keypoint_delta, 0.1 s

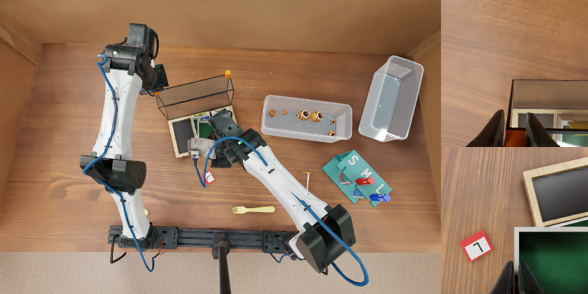R -36 722 124, -49 87 -1, -3 -1 100, 3. L -210 674 343, -8 96 25, 97 1 25, 16. Camera 862, 0 98 20, 100 0 0

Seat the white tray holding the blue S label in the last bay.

R466505519502499490499500480 L503503499498502494508502498
